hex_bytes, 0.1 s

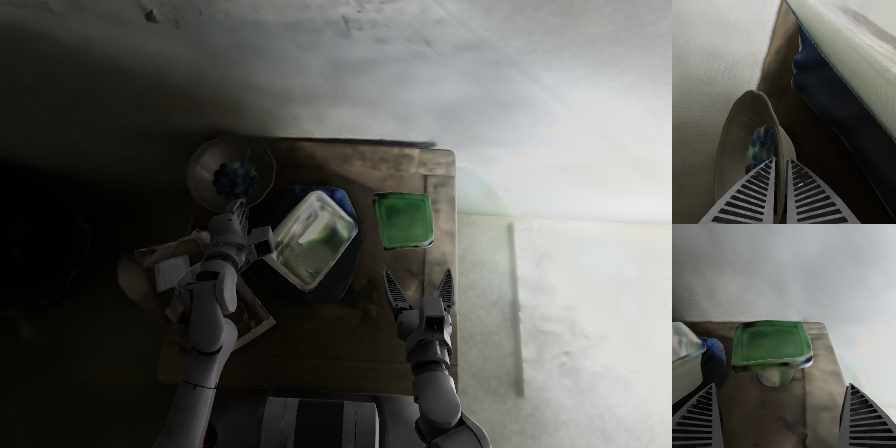R 167 1226 438, -1 42 91, 100 3 -1, 119. L -213 1263 614, 3 57 82, 23 80 -56, 9. Camera 1318, 0 91 41, 100 0 0

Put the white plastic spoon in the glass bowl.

7D283079D7627E08380008087E87E0800800800FFF
